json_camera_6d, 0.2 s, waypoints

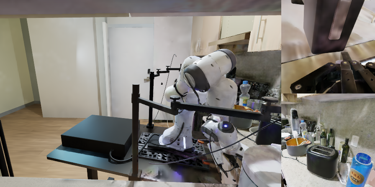R 553 428 886, 39 78 49, 3 -55 84, 0. Camera 687, 0 -97 -23
{"arm": {"position": [0.553, 0.428, 0.886], "rotation": [-0.919, 0.312, 0.242, 0.035, -0.545, 0.838], "gripper": 0.000}}

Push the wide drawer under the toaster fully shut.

{"arm": {"position": [0.543, 0.416, 0.880], "rotation": [-0.942, 0.258, 0.217, 0.029, -0.580, 0.814], "gripper": 0.000}}
